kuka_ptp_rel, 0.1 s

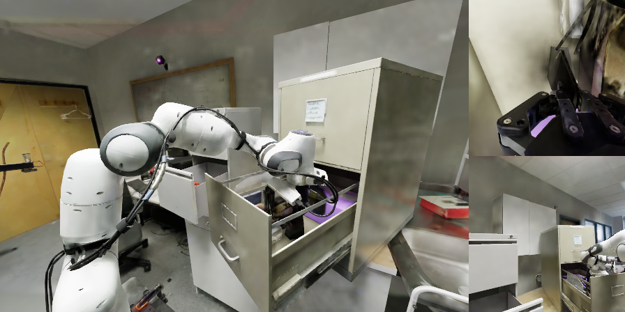R joints -22 12 -16 -102 14 121 -10, 547 -360 239, 21 5 -98, 53 83 16, 15. Camera -86 -492 638, 81 53 -24, 54 -84 -5

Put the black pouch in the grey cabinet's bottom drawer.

PTP_REL {A1 0.40, A2 -1.06, A3 -0.03, A4 0.86, A5 -1.58, A6 -1.33, A7 1.02}
GRIP(0.2)
